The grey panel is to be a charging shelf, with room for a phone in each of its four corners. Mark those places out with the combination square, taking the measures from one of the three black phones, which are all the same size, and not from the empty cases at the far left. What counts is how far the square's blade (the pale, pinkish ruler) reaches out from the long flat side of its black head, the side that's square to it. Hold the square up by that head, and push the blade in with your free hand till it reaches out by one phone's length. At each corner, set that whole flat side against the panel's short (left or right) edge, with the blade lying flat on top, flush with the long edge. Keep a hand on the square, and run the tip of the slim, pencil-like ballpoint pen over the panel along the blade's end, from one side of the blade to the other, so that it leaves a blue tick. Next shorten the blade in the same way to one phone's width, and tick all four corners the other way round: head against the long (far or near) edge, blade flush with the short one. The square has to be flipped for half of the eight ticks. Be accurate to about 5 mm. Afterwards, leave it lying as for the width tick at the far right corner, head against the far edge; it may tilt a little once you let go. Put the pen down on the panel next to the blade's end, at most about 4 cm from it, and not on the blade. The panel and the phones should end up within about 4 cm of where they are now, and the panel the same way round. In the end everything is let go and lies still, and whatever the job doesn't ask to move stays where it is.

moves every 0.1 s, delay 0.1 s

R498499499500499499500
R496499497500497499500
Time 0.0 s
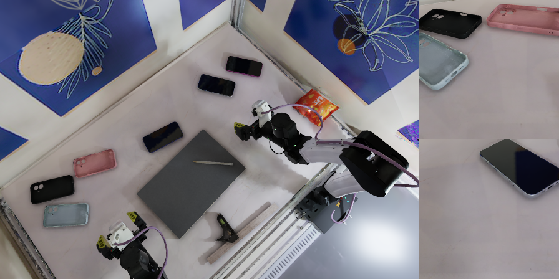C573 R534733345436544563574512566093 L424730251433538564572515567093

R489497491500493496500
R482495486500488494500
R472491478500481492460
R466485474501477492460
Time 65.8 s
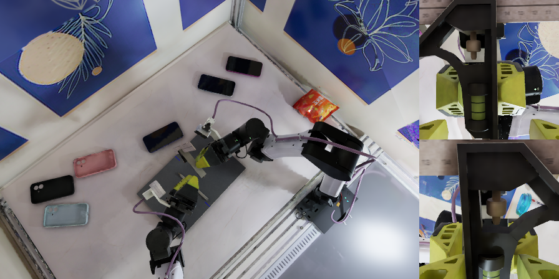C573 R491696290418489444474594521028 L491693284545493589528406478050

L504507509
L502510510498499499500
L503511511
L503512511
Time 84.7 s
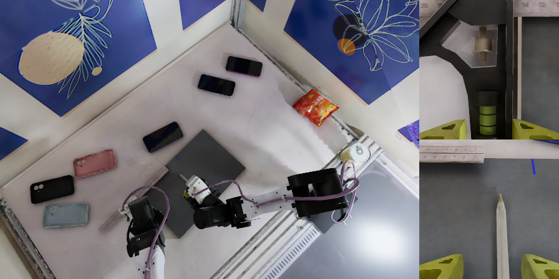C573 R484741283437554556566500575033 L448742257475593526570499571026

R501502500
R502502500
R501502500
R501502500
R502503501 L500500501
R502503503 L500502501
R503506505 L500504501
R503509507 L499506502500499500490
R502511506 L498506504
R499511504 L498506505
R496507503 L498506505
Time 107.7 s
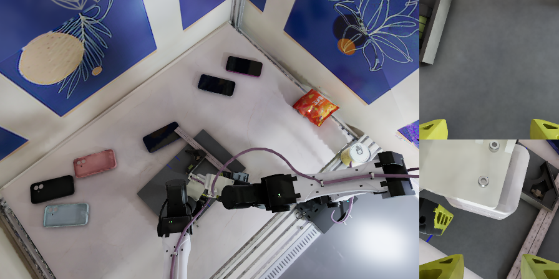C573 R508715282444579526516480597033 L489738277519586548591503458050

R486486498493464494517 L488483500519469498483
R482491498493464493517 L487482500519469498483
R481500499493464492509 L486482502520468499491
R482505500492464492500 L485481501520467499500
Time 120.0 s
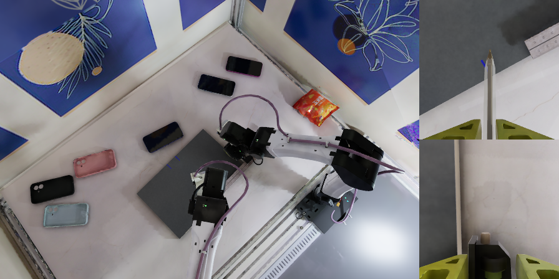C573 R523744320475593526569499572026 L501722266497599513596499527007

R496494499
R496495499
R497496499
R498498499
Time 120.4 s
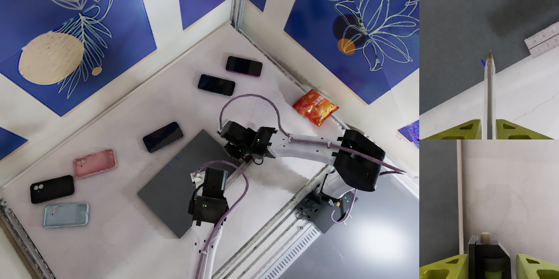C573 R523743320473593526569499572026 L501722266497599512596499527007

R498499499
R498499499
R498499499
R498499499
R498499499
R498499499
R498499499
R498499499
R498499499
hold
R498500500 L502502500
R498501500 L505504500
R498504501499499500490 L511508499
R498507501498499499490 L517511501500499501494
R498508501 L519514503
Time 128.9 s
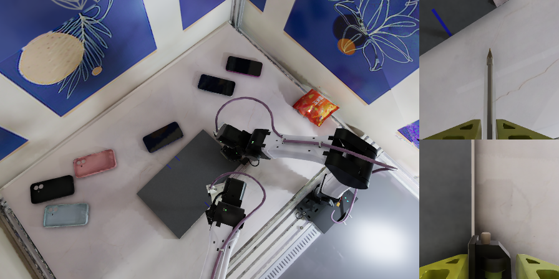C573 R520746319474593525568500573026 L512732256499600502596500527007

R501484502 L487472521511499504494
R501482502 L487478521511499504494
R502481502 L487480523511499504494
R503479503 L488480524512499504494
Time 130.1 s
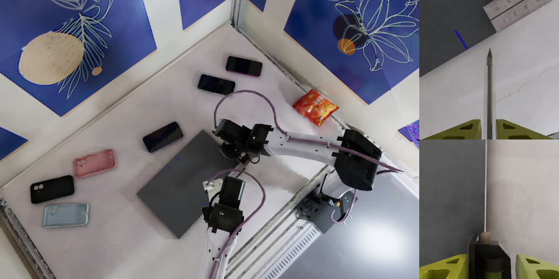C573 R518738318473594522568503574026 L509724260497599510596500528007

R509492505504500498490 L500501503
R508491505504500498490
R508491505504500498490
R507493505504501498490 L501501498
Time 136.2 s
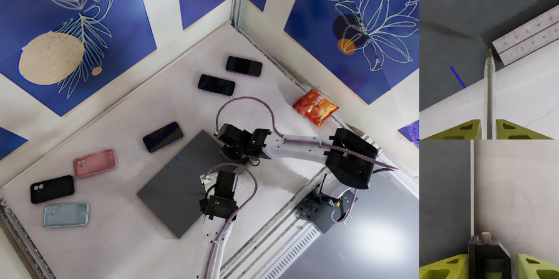C573 R520746319473593524569501573026 L507734266496599511596500528007

L501503502
L501502501
hold
hold
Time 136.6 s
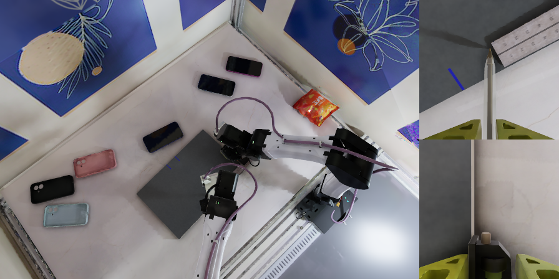C573 R520746319473593525568500573026 L507735267496599512596500528007

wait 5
L501501499
L503501497
L505501495499500500494
L507501493
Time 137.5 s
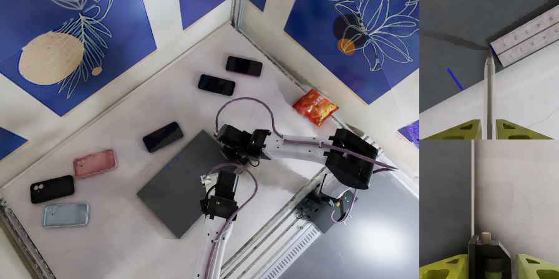C573 R520746319473593525568500573026 L507735267496599512596501528007

L508501491
L509501489
L510501488497500497494
L510500488497500496494
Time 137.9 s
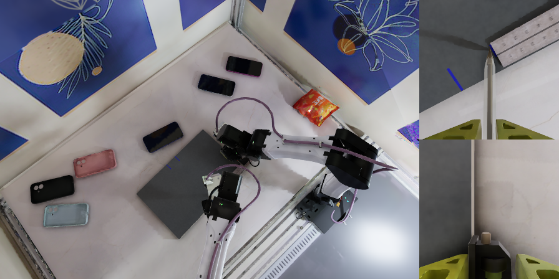C573 R520746319473593525568500573026 L508735266493599513596503528007

L511500489497500496494
L511500489497500496494
L510500489497501496494
L509500489496501496494
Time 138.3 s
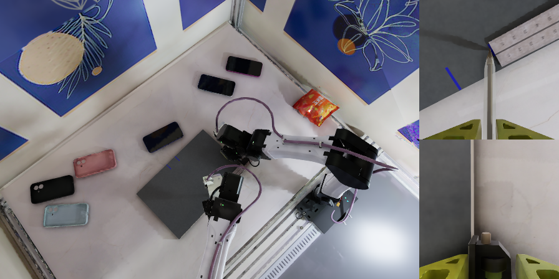C573 R520746319473593525569500573026 L508735266493599514596503529007

L509500489496501496494
L509500489496501496494
L508500489496501496494
L507499490496501496494
L506498491497501496494
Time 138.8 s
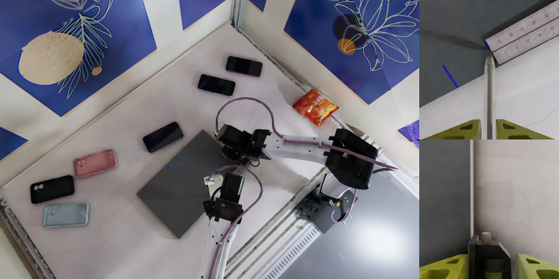C573 R520746319474593525569500573026 L509735266493599514596503529007

L505494491497501497494
L504490491497501497494
L502482491497501498494
L496473493
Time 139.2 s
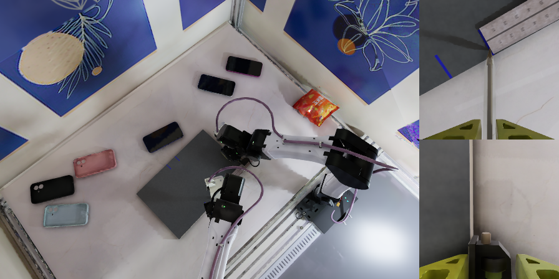C573 R520746318474593525569500573026 L511735264497599511596500528007

R499497500 L492468494
R499495500 L487461501504499503494
R499488501 L485462510508499504494
R500482501 L485468514509499504494
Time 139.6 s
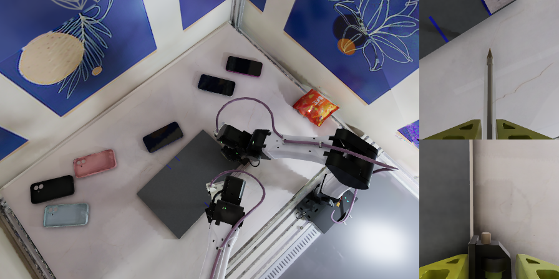C573 R520746318474593525569500573026 L512732258501600503596499527007

R499479503 L484475515509498505494
R499477505 L484479515508499506494
R499476506 L485479517509499506494
R500476506502500503490 L484479518509499506494
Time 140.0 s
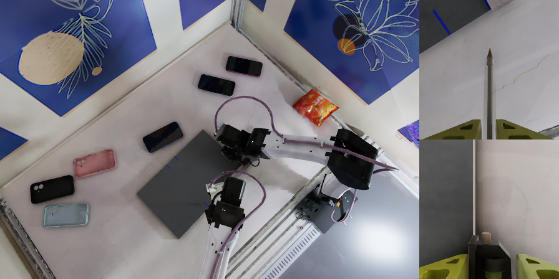C573 R521744318476594524568499573026 L512730257501600502596498527007

R500477506502500503490 L484479519510498505494
R501477507502500502490 L485479519510498505494
R500480507502500502490 L486482517509499505494
R500482507502500503490 L486488513507499506494
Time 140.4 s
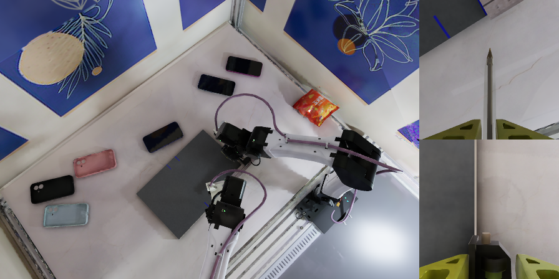C573 R521740318477594524568499573026 L513727259502600506596497527007

R501483507502500503490 L487495508504499506494
R501484507502500503490 L491500503501500504494
R500485507502500503490 L495501502
R499485508502500503490 L498501501
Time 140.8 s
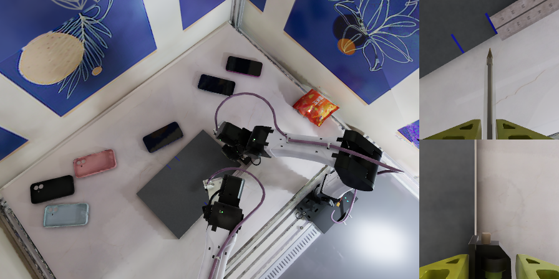C573 R521740317477595523568498573026 L510724261498599510596499528007

R499485508502500504490
R498485508503500504490
R498488506502500503490
R499492506
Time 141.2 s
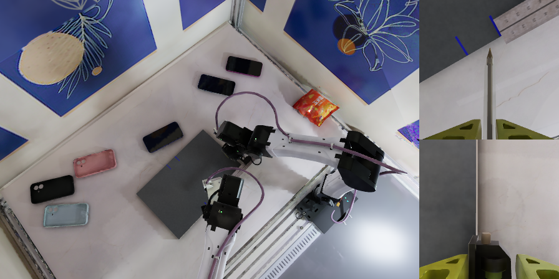C573 R521737318475594524568499573026 L509724261497599510596500528007

R500498504
R502501502
hold
hold
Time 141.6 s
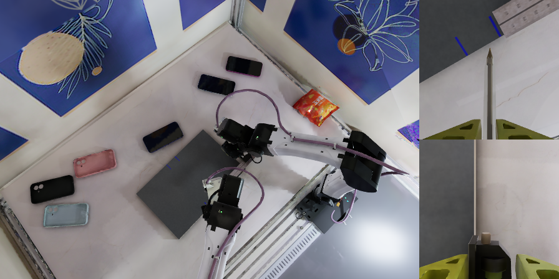C573 R520736319474593525568499573026 L509724261497599511596500528007

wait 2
R498499501499500501490 L501502500501499500494
R494496502498499502490 L501502500502498501494
R484487505495498505490 L500502501507496503494
R473478508493497508490 L500503502511493506494
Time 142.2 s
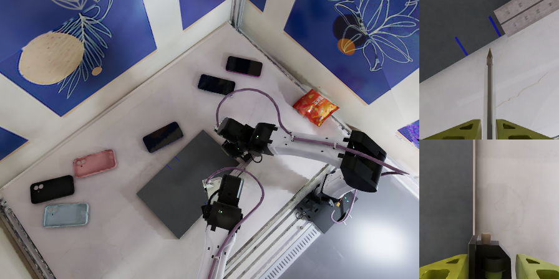C573 R520735320474593524568500573026 L509724261497599511596500528007

R464473508489497512490 L497504503515490508494
R462478506486496512490 L498501508519489509494
R471492500485495508490 L497500511519489508494
R472496496483495509490 L493500515521487509494
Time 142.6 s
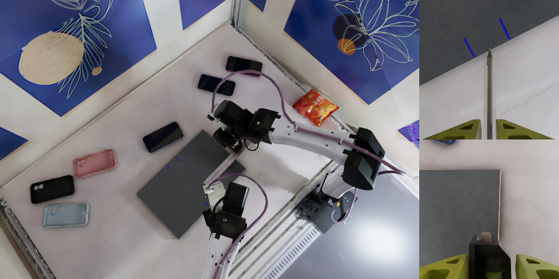C573 R510722325459589519566515574026 L508726260489598519594505533007

R470493494481495511490 L490502517524485510494
R466487494479495515490 L486504520526484511494
R463483494479495518490 L484503523528483512494
R465485491478496519490 L480501529529483512494
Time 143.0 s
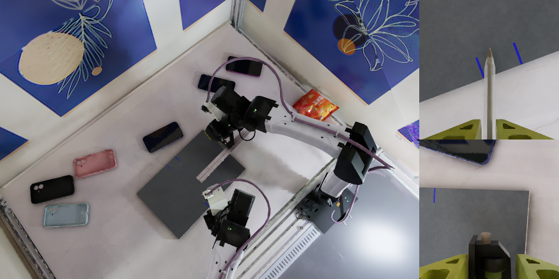C573 R503716326449586505561532573026 L505729262476592532590509543007

R467486488477497520490 L477501532530482512494
R467486487477497522490 L474502535530483512494
R465483489477498524490 L472506536528483513494
R466482489478498525490 L470510535525484512494
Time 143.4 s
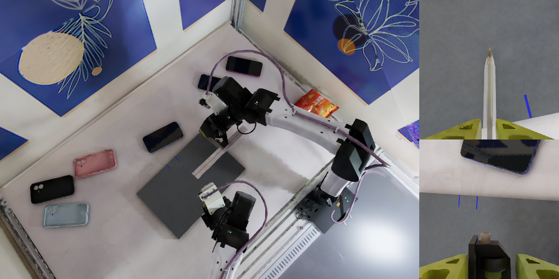C573 R497711324436576490553553566026 L499730270461579547583507556007

R469484487478498525490 L469512533523484512494
R473487484477497525490 L469510528521485510494
R476484483477497526490 L473508525519487509494
R477477484479497528490 L479511518515490507494
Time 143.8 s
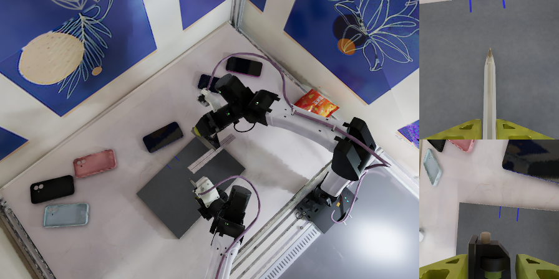C573 R492708322423560479542573554026 L492734279448566554575505566007

R479470484480498530490 L483516512512492505494
R481464483482497531490 L487523506509494504494
R484458482483497533490 L490527502506496503494
R486454481485497534490 L492523501505497503494
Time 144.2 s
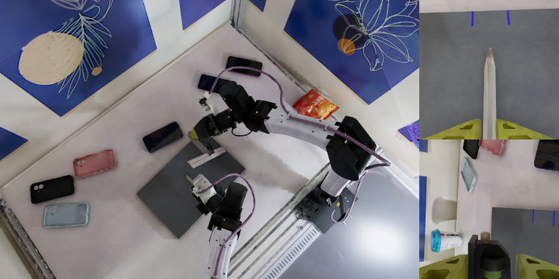C573 R488709318413541472530588537026 L489739282444560557572501570007

R489452479486496534490 L492518500505497503494
R492454479488496533490 L493512500504497503494
R493457477490495531490 L492510499504497503494
R495468477491495527490 L492508498503497503494
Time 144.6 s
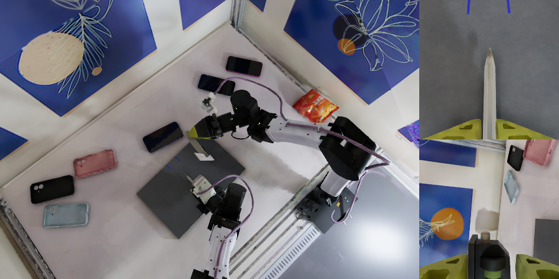C573 R486702316405514472508597523026 L489743283444559558572500570007

R497479479491495522490 L492507497502497503494
R499487482492496518490 L491507496501497503527
R501488485494497515490 L491508495501497504527
R501490488496498512490 L491507495501497503520
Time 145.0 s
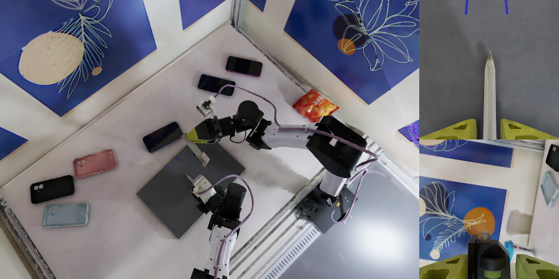C573 R484697312405496470491599514026 L489743284444558558571499570023

R501493490497498510490 L493505495501497503500
R501498492498499507490 L495496498
R500502493498499505490 L498488499
R500504493498499504490 L498480500501500500500
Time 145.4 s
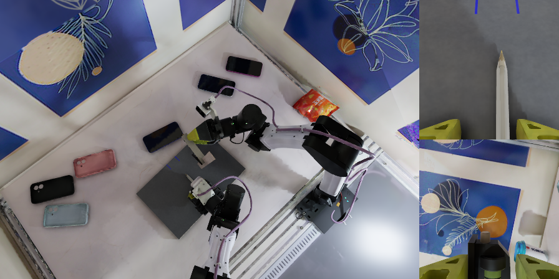C573 R485694311406489469484598513026 L488744283441557557570500571033

R500505494498499503490 L498472500502500498500
R500504495499499503490 L495465501505502494500
R501499498500500504490 L493461504508504491500
R501492499502501505490 L492463505511507486500
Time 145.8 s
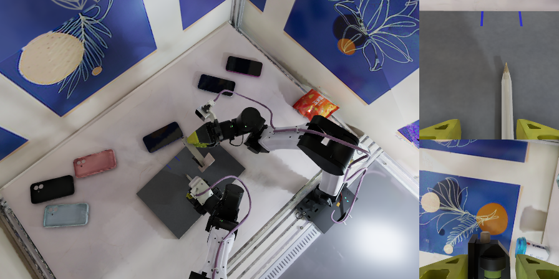C573 R484697309406489468485598509026 L485740282441556558569498572033

R501491500503501504490 L493467506513510482500
R500494501502501503490 L497467510516513479500
R500496502 L500462515519514477500
R500497502 L504459518521516476500
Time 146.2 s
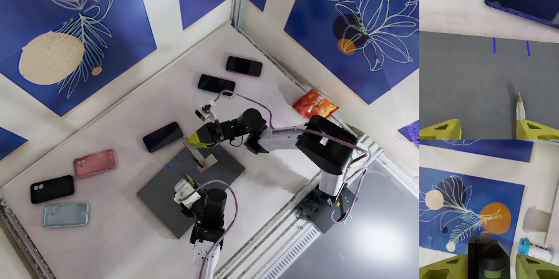C573 R485695308407486467482598511026 L478733281451558565570482569033

R500499502 L507458519522517476500
L509457519522517476500
L511456519523518476500
L513454519524518476500
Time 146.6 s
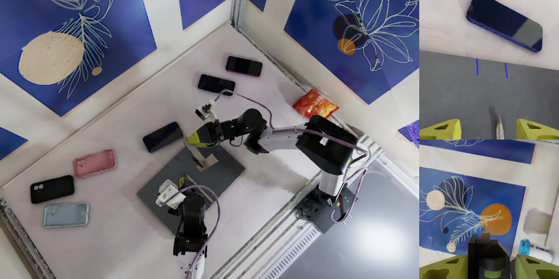C573 R485695309406485468481598511026 L474726284468556576569458560033

L514452518524518475500
L516450518525517474533
L517448517526517474533
L519447516526517475517
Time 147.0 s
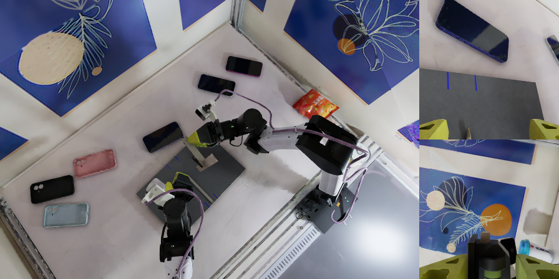C573 R485695309406485468481598511026 L472720288485548586562437546058

L519445516526518475500
L520445516526518475500
L520447515526518475500
L521451515524517476500
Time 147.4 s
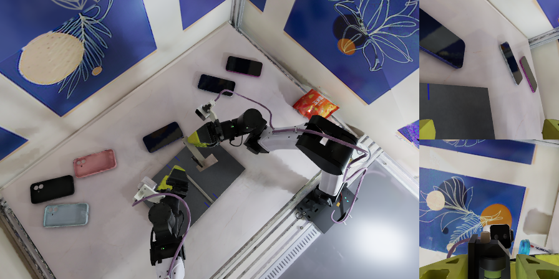C573 R485695309406485468481598511026 L472710292501532595549417527066

L521454515523517477500
L520454513522516480500
L518453512522515482500
L518453511521514485500
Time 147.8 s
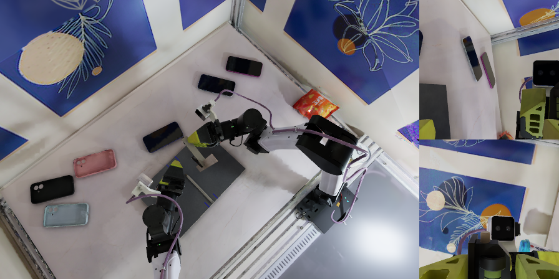C573 R485695309406485468481598511026 L474706295514517597532406512066

L517453510520513488500
L518457510517511491500
L518461509514510494500
L519466508512509496500
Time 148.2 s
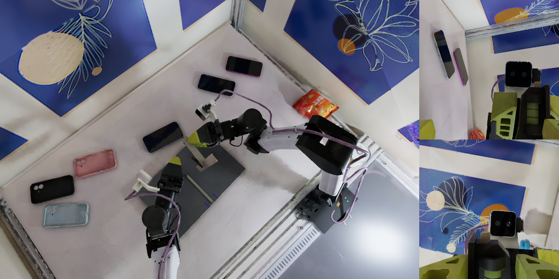C573 R485695309406486468481598511026 L475702298520505598521402501066

L520470507510508498500
L520474507509508499500
L523476508508508499500
L521476508508507499500
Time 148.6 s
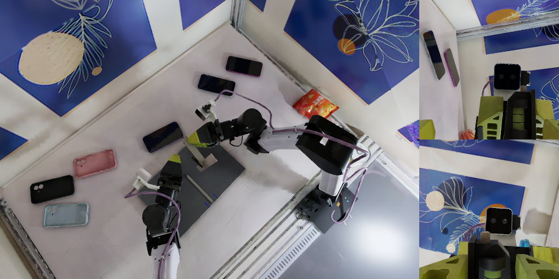C573 R485695309406486468482598511026 L476699300521502598519402498066

L519477506508507500500
L516476505508506500500
L514476504508506500500
L514476504508506500500
